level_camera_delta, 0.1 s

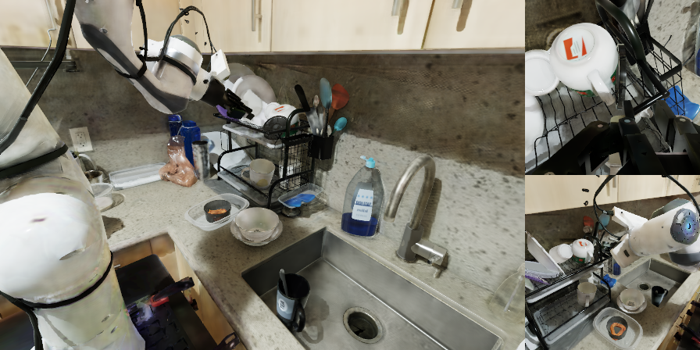R -41 163 846, 77 50 39, 22 37 -90, 28. Camera 562, 1 41 91, 100 -2 0

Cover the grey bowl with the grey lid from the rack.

R497502509503496501501
